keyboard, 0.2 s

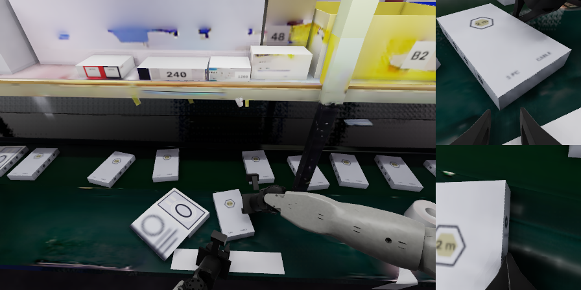R 108 692 505, -30 82 49, 95 20 25, 0. L 19 701 353, 38 42 83, 91 1 -42, 28. Base. Camera 717, 0 62 78, 100 0 0

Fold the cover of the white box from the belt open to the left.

R> d5 s23 i3 l3 L> r1 w3 x1
